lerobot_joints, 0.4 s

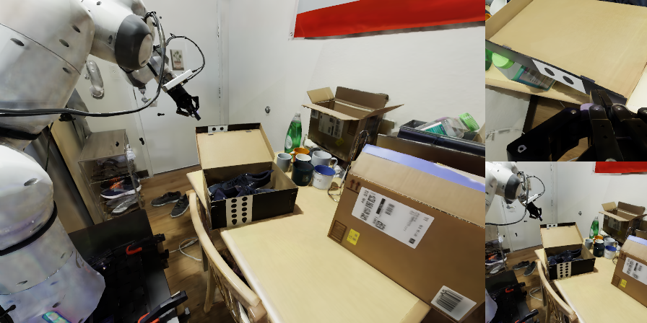R joints 29 40 37 -79 -61 90 -17, 518 463 285, 44 -48 -76, -89 -14 -43, 0. Camera 181 -390 539, 51 72 -48, 82 -57 3
{"j1.pos": 29.2, "j2.pos": 40.5, "j3.pos": 37.4, "j4.pos": -78.6, "j5.pos": -61.0, "j6.pos": 90.0, "j7.pos": -17.0, "grip.pos": 0}

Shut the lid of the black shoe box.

{"j1.pos": 35.5, "j2.pos": 52.9, "j3.pos": 32.9, "j4.pos": -68.3, "j5.pos": -65.7, "j6.pos": 90.9, "j7.pos": -13.9, "grip.pos": 0}
